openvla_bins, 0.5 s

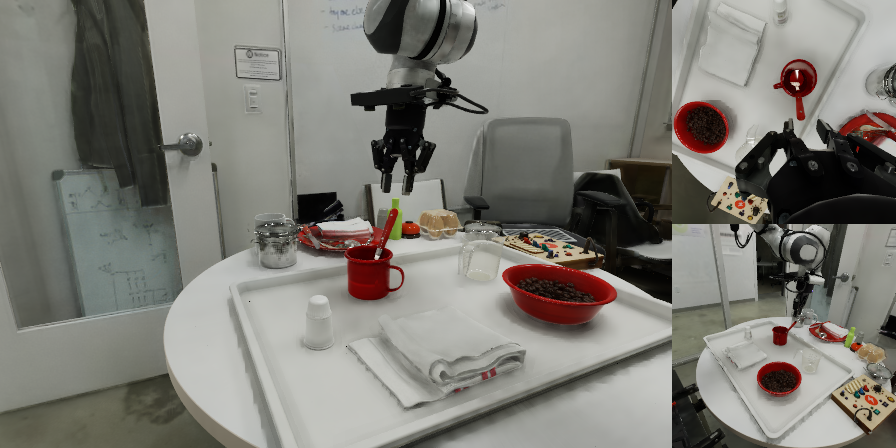R 119 -70 716, -10 99 13, -73 -16 67, 40. Camera 311, -1 -97 -25

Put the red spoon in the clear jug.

122 170 134 128 130 129 120
